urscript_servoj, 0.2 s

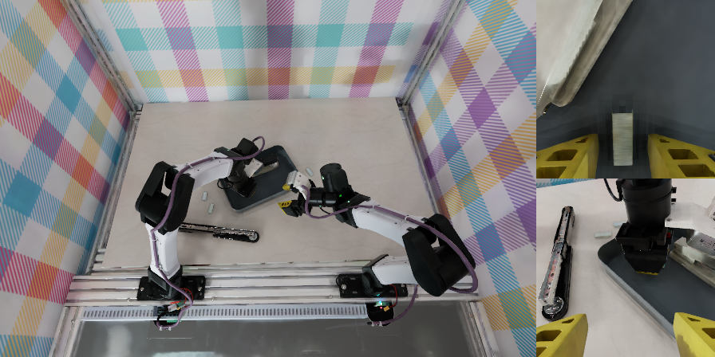R joints 30 76 31 13 -39 -21, 247 -43 125, 26 87 -43, 96 -29 -1, 54. L joints -32 112 75 -42 1 2, 335 92 15, 14 -10 -98, -56 -83 1, 32. Camera -164 2 951, 50 0 -87, -1 -100 -1
servoj([0.5266, 1.3275, 0.5352, 0.2189, -0.6754, -0.3664]) # right
rq_move(107) # right
servoj([-0.5611, 1.9627, 1.3047, -0.7268, 0.0099, 0.0279]) # left
rq_move(169) # left

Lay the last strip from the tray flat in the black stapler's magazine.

rq_move(104) # right
servoj([-0.5611, 1.9627, 1.3047, -0.7268, 0.0073, 0.0278]) # left
rq_move(242) # left
